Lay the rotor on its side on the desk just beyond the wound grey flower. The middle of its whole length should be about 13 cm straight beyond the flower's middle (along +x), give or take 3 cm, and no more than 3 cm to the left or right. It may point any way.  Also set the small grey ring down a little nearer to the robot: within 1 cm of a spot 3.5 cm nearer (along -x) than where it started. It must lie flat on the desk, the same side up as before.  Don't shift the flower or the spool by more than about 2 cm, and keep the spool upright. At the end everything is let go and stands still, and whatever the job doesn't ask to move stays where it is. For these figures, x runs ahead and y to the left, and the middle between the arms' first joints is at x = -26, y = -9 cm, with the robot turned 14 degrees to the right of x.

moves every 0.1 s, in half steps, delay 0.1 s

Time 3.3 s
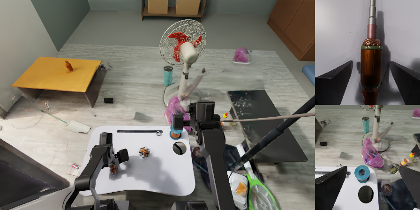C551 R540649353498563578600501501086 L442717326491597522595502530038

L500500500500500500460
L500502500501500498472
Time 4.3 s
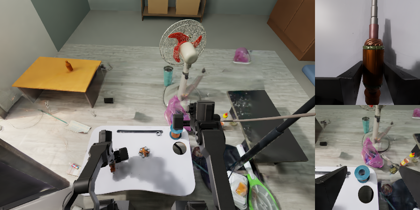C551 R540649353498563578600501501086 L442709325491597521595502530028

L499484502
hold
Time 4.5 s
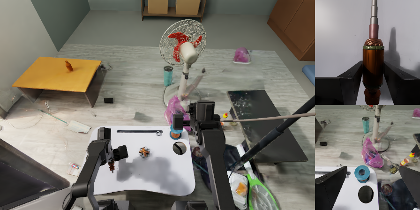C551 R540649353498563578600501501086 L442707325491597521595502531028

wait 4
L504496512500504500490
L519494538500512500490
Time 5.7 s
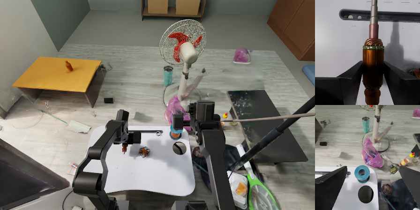C551 R540649353498563578600501501086 L463710356499597523600502495028

L589534568500530500490
L556524540500518500490
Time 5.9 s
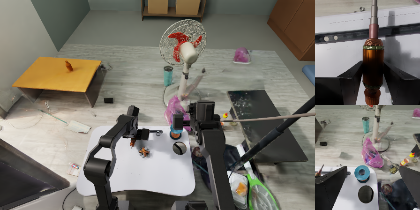C551 R540649353498563578600501501086 L473714363502597522599501483028

L522510516500506500490
L503502503
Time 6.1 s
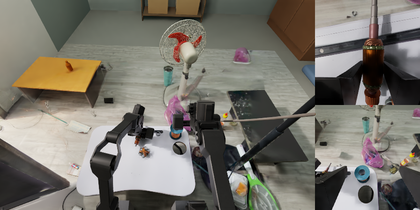C551 R540649353498563578600501501086 L476716365503597522598501480028

hold
hold
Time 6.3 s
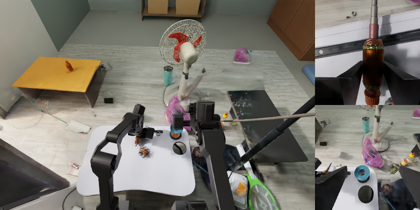C551 R540649353498563578600501501086 L476716365503597522598501480028

hold
L500504500
L500506500
L500510500
L500510500
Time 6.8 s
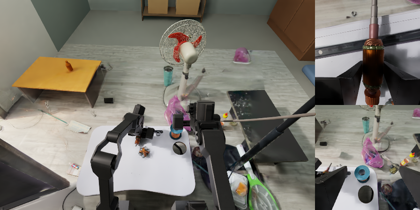C551 R540649353498563578600501501086 L476717365503597522598501480028

L499512497
L499510497
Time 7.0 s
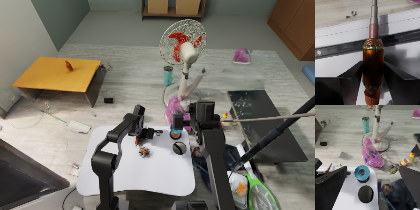C551 R540649353498563578600501501086 L476717365503597523598501480028

L500506500
L501506498
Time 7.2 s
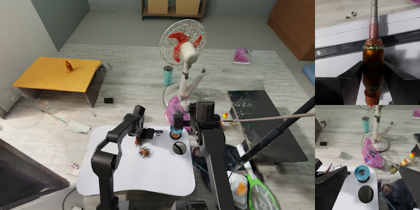C551 R540649353498563578600501501086 L476717365503597523598501480028

L501506498
L501506496
L499506497
L499506497
L499504497
L501504498
L501506496
L499504497
L499504497498500499527
L501504498498500499527
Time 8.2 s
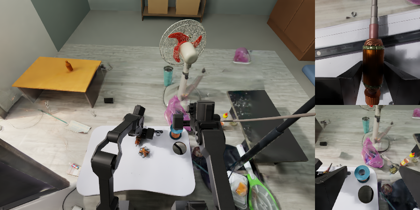C551 R540649353498563578600501501086 L476717365503597523598501480029

L501502498500500500526
L500498500500500500505
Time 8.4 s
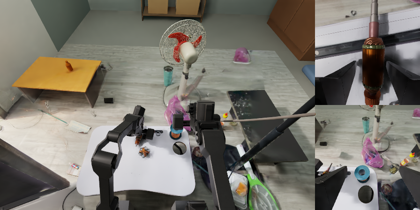C551 R540649353498563578600501501086 L476719365503597522598501480056

L499484502
L499472502
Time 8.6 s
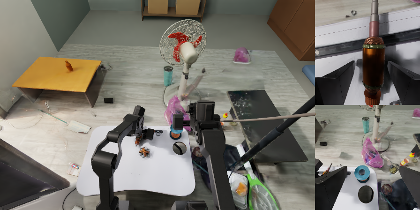C551 R540649353498563578600501501086 L476718365503598522598501480053

L500446500
L500428500
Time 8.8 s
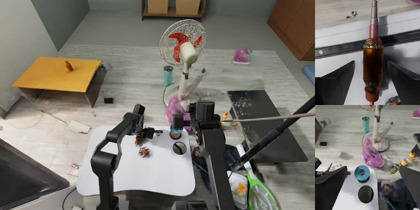C551 R540649353498563578600501501086 L476711365503598522598501480053

L501450503
L500484500
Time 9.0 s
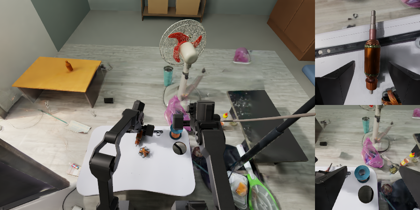C551 R540649353498563578600501501086 L476707366503597522598501480053

hold
hold
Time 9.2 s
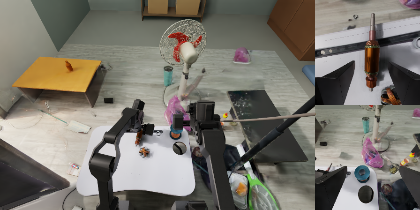C551 R540649353498563578600501501086 L476707366503597522598501480053

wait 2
L514500503500510500500
L547504512499532502500
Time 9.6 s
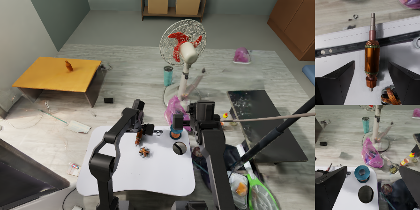C551 R540649353498563578600501501086 L478707366504597522597501476053

L585508518499556502500
L610510519500572500500
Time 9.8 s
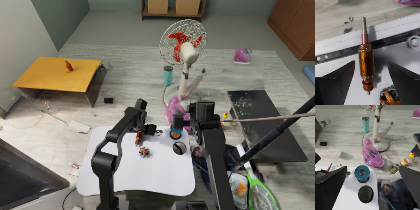C551 R540649353498563578600501501086 L487708368508598520590501456053

L618512513501576498500
L604514506501568498500
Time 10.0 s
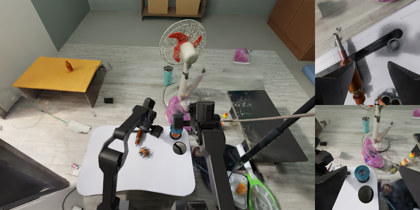C551 R540649353498563578600501501086 L499710369514598517575500434053

L569510502500544500500
L530504500500518500500
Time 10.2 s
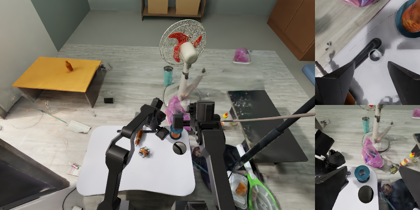C551 R540649353498563578600501501086 L505711369517598514565500424053

L506498502
L500500500
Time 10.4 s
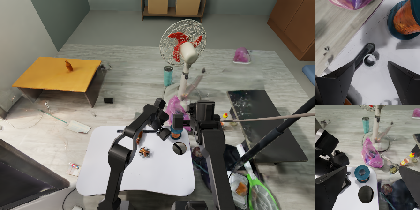C551 R540649353498563578600501501086 L505711369517598514565500424053

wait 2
L497508501
L496514501
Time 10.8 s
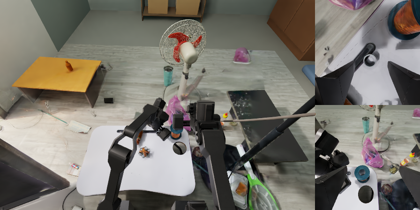C551 R540649353498563578600501501086 L505711369517597514565500424053

L496518501
L498516499
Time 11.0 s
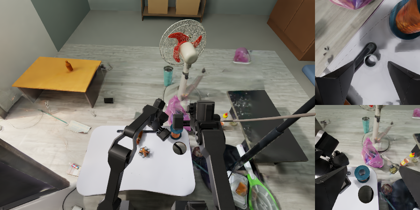C551 R540649353498563578600501501086 L504713369517597514565500424053

L500514500500502500493
L500514500500502500493
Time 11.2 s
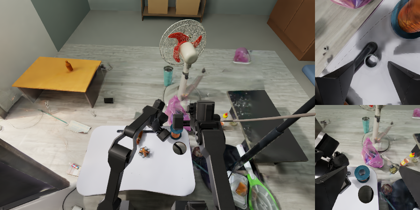C551 R540649353498563578600501501086 L504714369517597514565500424046

L498514499
L500512500
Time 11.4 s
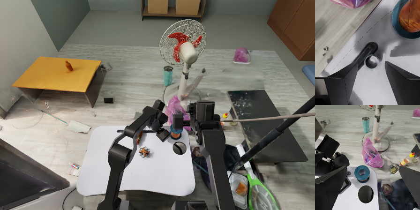C551 R540649353498563578600501501086 L504716369517597514565500424048

L500512500
L500508500
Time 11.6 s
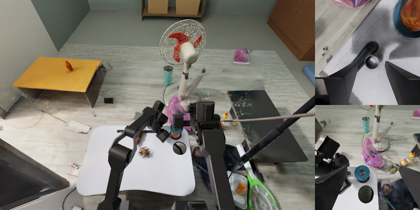C551 R540649353498563578600501501086 L504716369517597514565500424046

L500508500
L500508500
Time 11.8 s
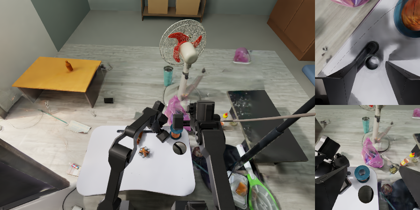C551 R540649353498563578600501501086 L504717369517597514565500424046

L500508500
L500504500500500500460
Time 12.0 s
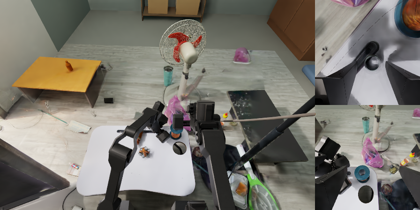C551 R540649353498563578600501501086 L504718369517597514565500424046

L500502500500500500460
L500502500500500500469
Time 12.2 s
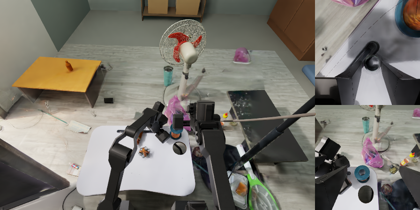C551 R540649353498563578600501501086 L504718369517597514565500424022

L498502499498500499480
L498502499498500499480
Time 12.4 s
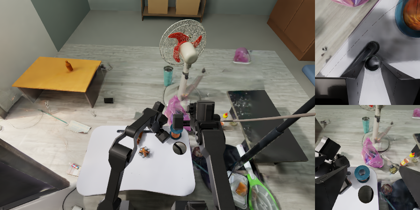C551 R540649353498563578600501501086 L504718369517597514565500424022

L500500500500500500480
L503496499
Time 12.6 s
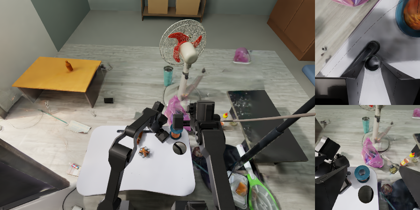C551 R540649353498563578600501501086 L504718369517597514565500424022

L501490498
L501484498
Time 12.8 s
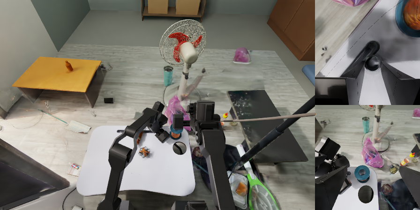C551 R540649353498563578600501501086 L504718369517598514565500424022

L501480496
L501486498
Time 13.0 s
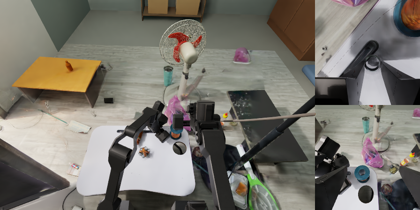C551 R540649353498563578600501501086 L504716368517598514565500424022

L500492500
L500498500
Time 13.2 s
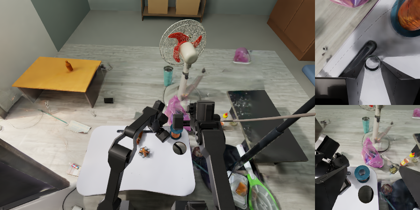C551 R540649353498563578600501501086 L504715368517598514564500424022

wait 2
L500500494
L503502486
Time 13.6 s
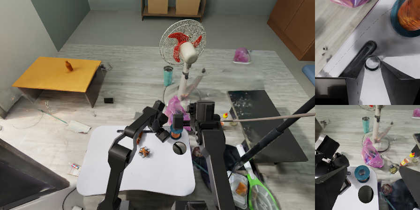C551 R540649353498563578600501501086 L504715368517598514564500424022

L501502484
L502502488
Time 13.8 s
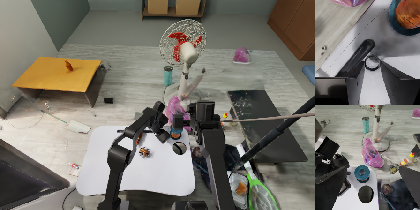C551 R540649353498563578600501501086 L505715366517598514564499423022

L504502489
L504502489
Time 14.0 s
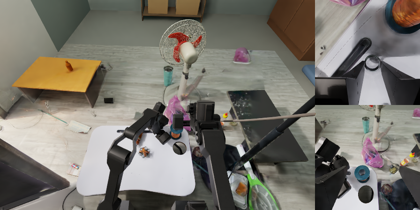C551 R540649353498563578600501501086 L505716365517598514564499424022

L503500491
L503500491
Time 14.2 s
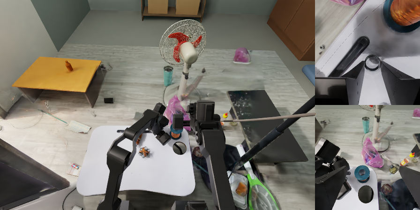C551 R540649353498563578600501501086 L505715364517598514564499424022

L501502492
L500500494
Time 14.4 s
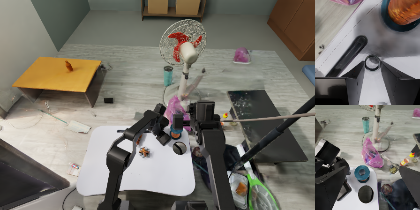C551 R540649353498563578600501501086 L505716363517598514564499424022

L502502494
L502504494
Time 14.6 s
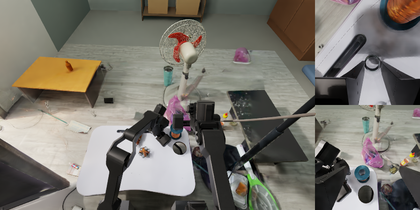C551 R540649353498563578600501501086 L505716362517598514564500424022

L503506492
L502504494
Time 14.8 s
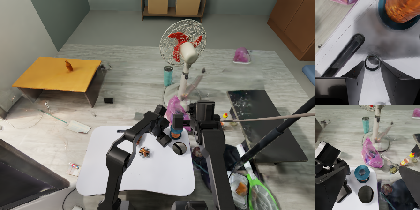C551 R540649353498563578600501501086 L506716362517598514564499424022

L502504494
L502506494
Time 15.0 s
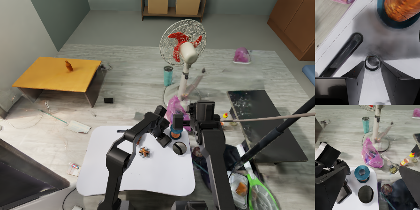C551 R540649353498563578600501501086 L506717361517597514564500424022

L499504496
L501504498
